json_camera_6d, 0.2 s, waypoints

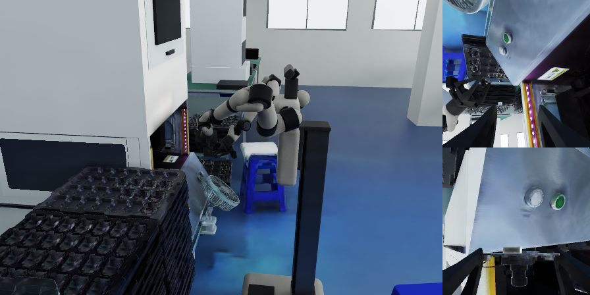R -43 39 2169, -72 67 -16, 43 25 -87, 68. L -86 -5 1845, -20 54 82, -97 -1 -23, 39. Camera 782, 0 -94 -34
{"right": {"position": [-0.043, 0.039, 2.169], "rotation": [0.544, 0.694, 0.472, 0.431, 0.252, -0.867], "gripper": 0.068}, "left": {"position": [-0.086, -0.005, 1.845], "rotation": [0.116, 0.841, -0.528, -0.973, -0.011, -0.231], "gripper": 0.039}}

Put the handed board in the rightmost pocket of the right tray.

{"right": {"position": [-0.039, 0.034, 2.198], "rotation": [0.534, 0.694, 0.483, 0.431, 0.268, -0.862], "gripper": 0.052}, "left": {"position": [-0.084, -0.005, 1.836], "rotation": [0.142, 0.839, -0.525, -0.966, 0.001, -0.260], "gripper": 0.040}}
